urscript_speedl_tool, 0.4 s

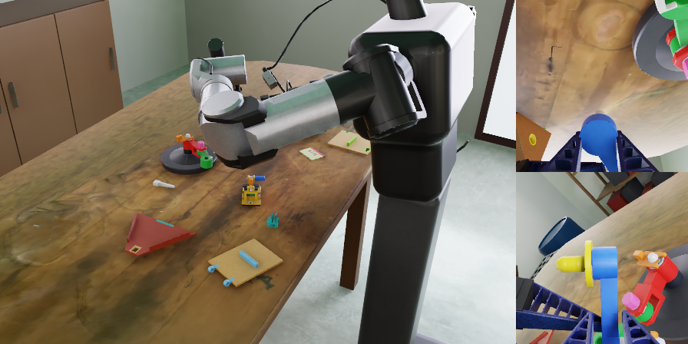R -67 632 1343, -99 14 -4, 6 65 76, 22. L -77 654 1318, 3 83 56, -99 -5 13, 26. Camera 788, 0 51 86, 100 0 0

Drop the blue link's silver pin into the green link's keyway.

speedl(in_tool([0.037, 0.051, -0.099, -0.12, -0.11, -0.01]), a=5) # right
rq_move(200) # right
speedl(in_tool([0.005, 0.007, -0.006, -0.04, 0.07, 0.27]), a=5) # left
rq_move(255) # left
